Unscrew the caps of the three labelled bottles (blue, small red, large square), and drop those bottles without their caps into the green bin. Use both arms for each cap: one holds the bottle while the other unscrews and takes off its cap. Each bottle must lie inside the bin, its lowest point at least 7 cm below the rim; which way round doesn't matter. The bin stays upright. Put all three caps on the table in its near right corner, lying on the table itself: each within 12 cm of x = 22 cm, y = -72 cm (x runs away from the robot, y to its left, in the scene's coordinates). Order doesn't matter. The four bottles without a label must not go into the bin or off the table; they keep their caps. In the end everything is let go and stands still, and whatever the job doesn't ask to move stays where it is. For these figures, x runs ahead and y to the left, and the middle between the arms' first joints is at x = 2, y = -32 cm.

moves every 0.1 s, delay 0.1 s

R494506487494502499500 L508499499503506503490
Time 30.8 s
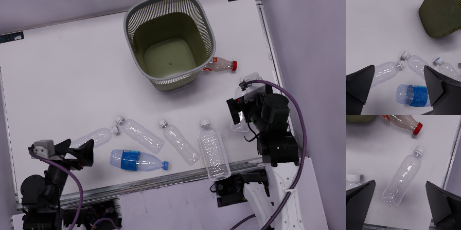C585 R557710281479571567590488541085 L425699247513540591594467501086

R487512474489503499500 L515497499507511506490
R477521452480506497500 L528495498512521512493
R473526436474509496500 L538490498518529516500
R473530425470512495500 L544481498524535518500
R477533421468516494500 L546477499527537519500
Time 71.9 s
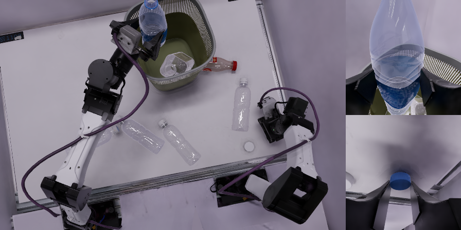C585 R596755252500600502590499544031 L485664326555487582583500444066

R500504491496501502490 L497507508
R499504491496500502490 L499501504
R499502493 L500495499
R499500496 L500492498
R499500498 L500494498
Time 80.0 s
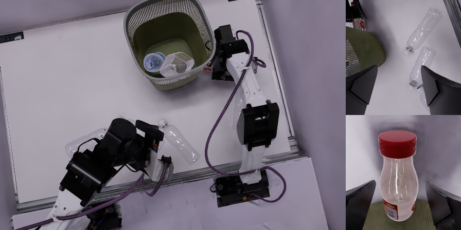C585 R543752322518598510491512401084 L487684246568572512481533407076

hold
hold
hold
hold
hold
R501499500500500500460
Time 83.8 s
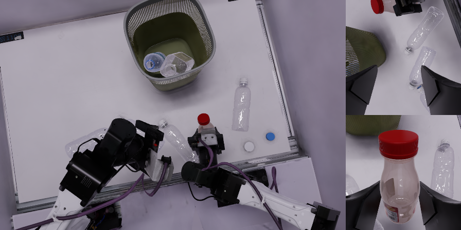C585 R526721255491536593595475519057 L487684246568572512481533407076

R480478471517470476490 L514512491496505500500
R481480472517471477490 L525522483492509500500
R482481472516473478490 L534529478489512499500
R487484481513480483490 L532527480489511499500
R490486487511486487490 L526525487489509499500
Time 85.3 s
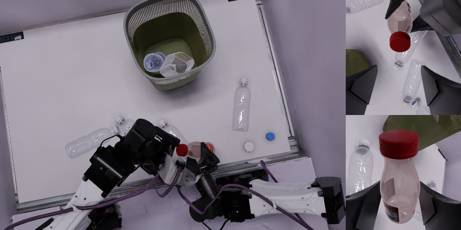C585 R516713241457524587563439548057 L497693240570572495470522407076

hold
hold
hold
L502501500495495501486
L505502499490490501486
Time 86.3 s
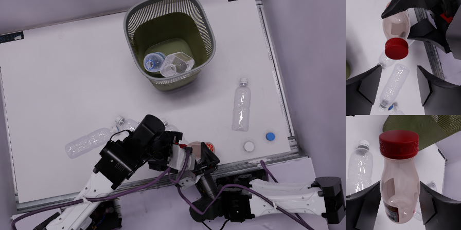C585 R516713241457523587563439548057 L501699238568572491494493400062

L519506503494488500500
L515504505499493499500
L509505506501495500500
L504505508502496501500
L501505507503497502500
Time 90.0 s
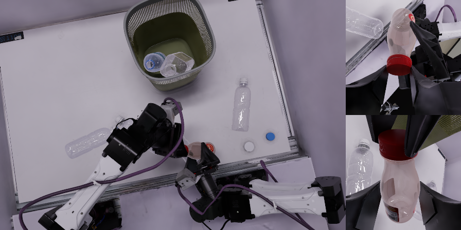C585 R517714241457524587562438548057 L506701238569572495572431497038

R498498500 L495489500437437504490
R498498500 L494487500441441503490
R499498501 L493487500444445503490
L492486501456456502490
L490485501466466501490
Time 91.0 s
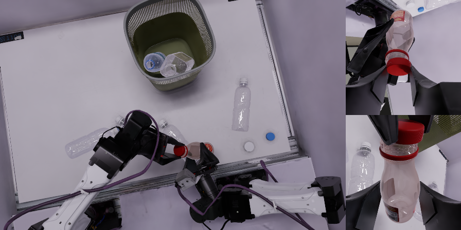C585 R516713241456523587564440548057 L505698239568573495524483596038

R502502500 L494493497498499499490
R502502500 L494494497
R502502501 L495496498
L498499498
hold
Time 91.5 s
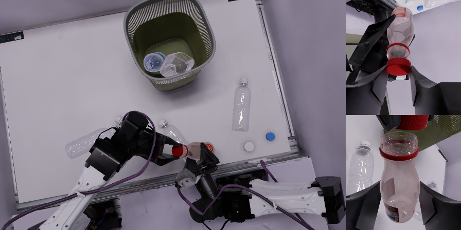C585 R516713241456523587563439548057 L503696239569572495523485596038

hold
hold
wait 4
R498489510500500503490 L494495501
R497477521499500507490 L488488501
R492458536498498515490 L489490501508508500490
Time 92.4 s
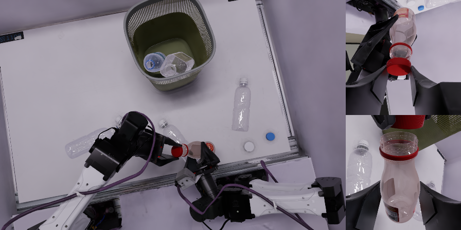C585 R517712243458523588564438546057 L502696238569573494523486596038

R484443543497494520490 L494491501515515500490
R475431547497489524490 L505496500525525500490
R467421547498485527490 L514506500529530500490
R462422545499482527490 L519518501532533502490
R461424544500481526490 L521526502533535504490
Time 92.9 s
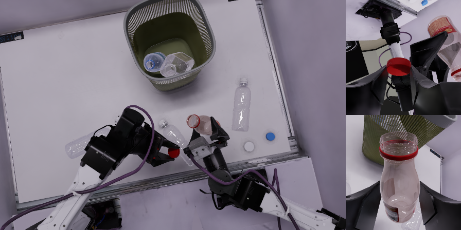C585 R520691266462517591581458542057 L501695237568573493544467584038

R461424544500481527490 L523525505536535503490
R463421544500482529490 L523521509538535502490
R464419544501483530490 L522521510539535501490
R466418543501484531490 L522521511540535501490
R468424546503485529490 L523522511540535501490
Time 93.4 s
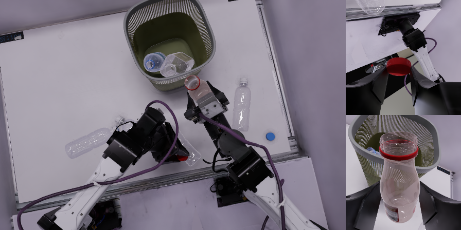C585 R513669289453511588585480548057 L508704234563577491573446543038

R470432549504486527490 L523523512540535501490
R471449555505487523490 L524522514540535501490
R471460559507488520490 L524522515540534500490
R472471564509488516490 L525522516540534500490
R473477567512489514490 L525521516541534500490
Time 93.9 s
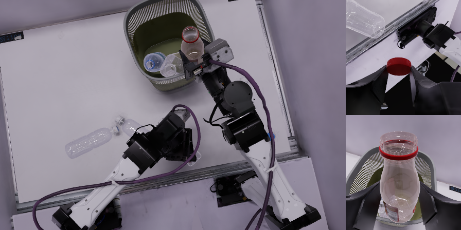C585 R507659315448503585585499552057 L515712233559580495580441488038

R475482565514490512490 L527521516541535500490
R476485561515491511490 L528521517541535500490
R479492545515491510490 L528521517540535499490
R483497532514492509490 L528521518540534499490
R487493514513493508490 L529521518540534499490
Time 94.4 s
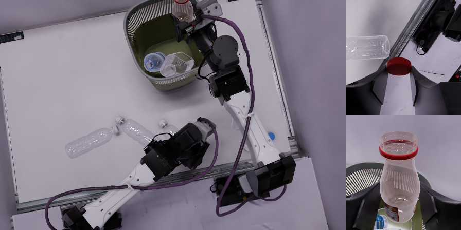C585 R502670341446497584584502554057 L521720232558581500562456436038

R489488505512493507490 L529524517540533500490
R490483498510494506490 L533531517536531501490
R491485496508494505490 L537535518533528501490
R492489496505494504490 L546538521528522501490
R492493496504494503490 L554538523524518500490
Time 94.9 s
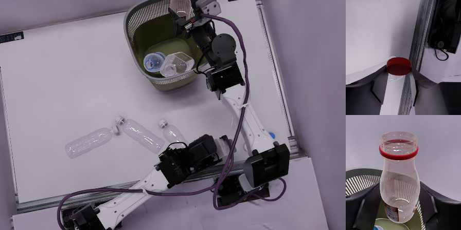C585 R501668343445488583583500555057 L530730232559581505531483407038

R492495496503494503528 L566535526520512498490
R493495497503495503528 L575531528516507496490
R493496497503496503524 L570529526513503495490
R496499499501497502500 L561529523510501496490
R497502499 L541527517507499498490
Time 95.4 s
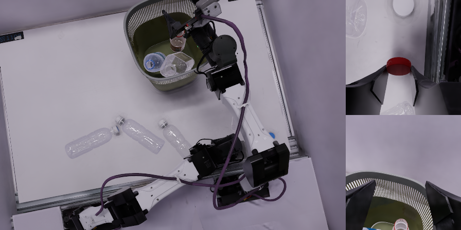C585 R499666342442484580581500559084 L553746238560579507520494402038

R499502500 L529523514506499499490
L515516509505498500490
L510510508505498500490
L509504506505499499490
L509502506505499499490
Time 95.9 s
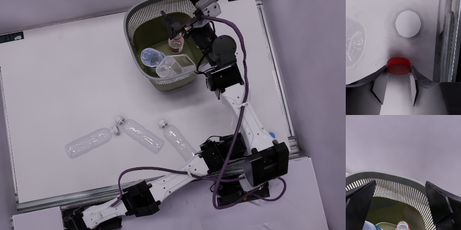C585 R499666342441484579580501560084 L558752241560579508520495402038

L509502505505499498490
L509502505504499499490
L508503505504499499490
L508503505504499499490
L507504504504499499490
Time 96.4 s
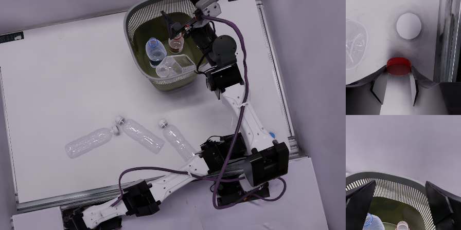C585 R499666342441484579580501560084 L559752241560579509520496402038

L506502504503499499490
L505498504503500498490
L505496504502500498490
L502498503
L501499502
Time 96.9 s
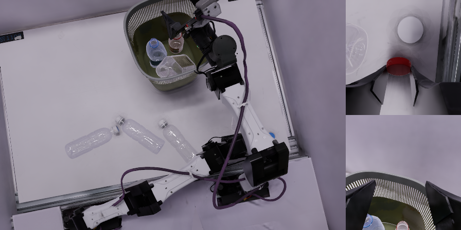C585 R499666342441484579580501560084 L561753242561579512521499402038

hold
hold
hold
R506496491 L500500500500500500514
R512493482 L500500499500500500513
R524485465 L500500499500500500512
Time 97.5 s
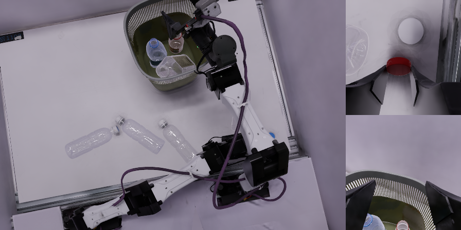C585 R499670342441487580580502559084 L561753242561578512520499402050

R534467449503500501500
R538450440506499502500 L497493499
R536443440508499503500 L494487499
R524456455507498502500 L482473496
R513479470503498501500 L471459493
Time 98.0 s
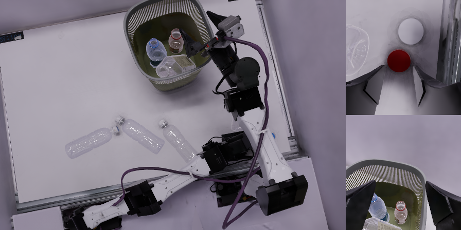C585 R514657323443483580582500558084 L560753242560579512520499402050

R503498487 L456442488500500499500
R499509495496498500500 L450422489502500494500
R499505497497499500500 L446416488503500488500
R500500497 L447418487504500483500
R500499497 L448429480505500477500
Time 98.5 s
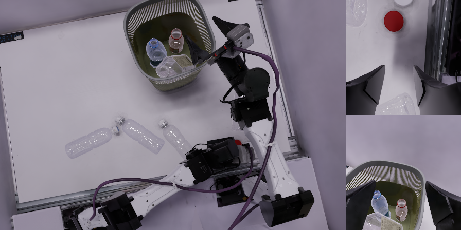C585 R515658321442485580581500559084 L540736235560579512521499402050

R500498497 L451439473505501472500
R500498497 L456447467506502468500
R500497497 L463446467506502464500
R500496497 L478452477506501468500
R500496497 L488459485504501473500
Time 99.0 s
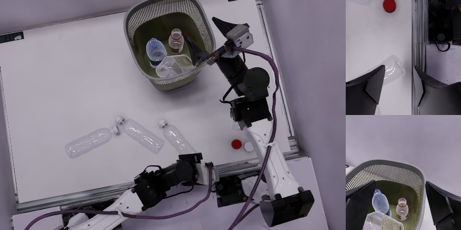C585 R515658321442485580581501559084 L520721222580557516520501402050

R500495497 L499471494502500481500
R500496498 L499486497499500489500
R500497498 L498493497498500494500
L497495497498500496500
L495497497498500497500
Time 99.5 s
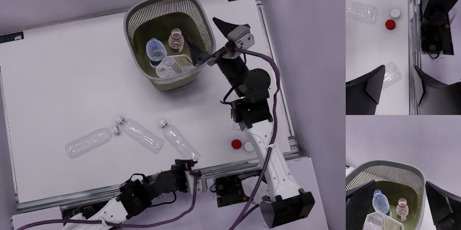C585 R515657320442484580581501559084 L521714222588545518520502402050

L495498497497500498500
L495498497498500498500
L497495498
L498496498
L499498499
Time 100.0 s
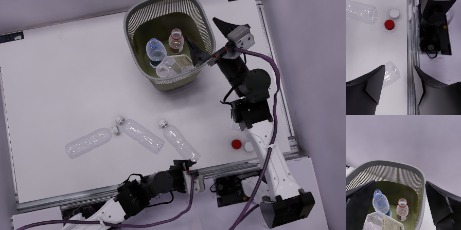C585 R515657320442485580581501559084 L520714221589543517520499402050

hold
L500503500
L500502501
L500502501
L500502501
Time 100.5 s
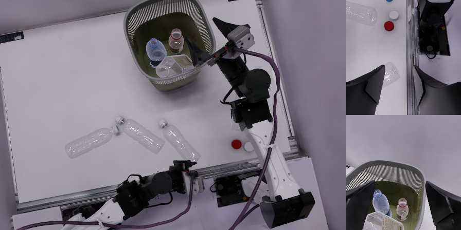C585 R515657320442485580581501559084 L520713221589543517519499402050

L500502501
hold
hold
hold
hold
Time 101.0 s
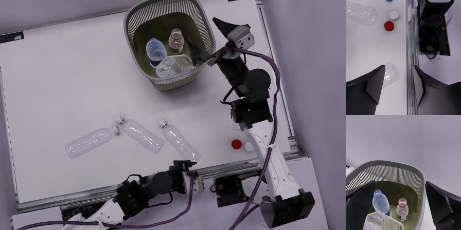C585 R515657320442485580581501559084 L520713221589543517520499402050

hold
hold
hold
hold
hold
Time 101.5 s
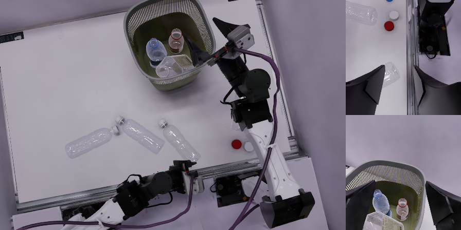C585 R515657320442485580581501559084 L520713221589543517520499402050

done
